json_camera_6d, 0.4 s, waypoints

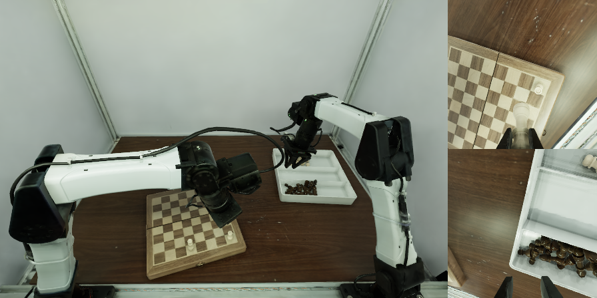R 245 59 779, -23 82 53, 96 9 27, 28. L 3 168 567, 16 52 84, 55 66 -52, 16. Camera 656, -1 -78 -63
{"right": {"position": [0.245, 0.059, 0.779], "rotation": [-0.174, -0.567, 0.805, 0.958, 0.091, 0.272], "gripper": 0.028}, "left": {"position": [0.003, 0.168, 0.567], "rotation": [0.822, -0.541, 0.179, 0.546, 0.657, -0.520], "gripper": 0.016}}

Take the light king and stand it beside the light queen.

{"right": {"position": [0.295, 0.035, 0.824], "rotation": [-0.350, -0.612, 0.709, 0.937, -0.210, 0.280], "gripper": 0.027}, "left": {"position": [-0.047, 0.200, 0.567], "rotation": [0.906, -0.298, 0.299, 0.422, 0.611, -0.670], "gripper": 0.000}}
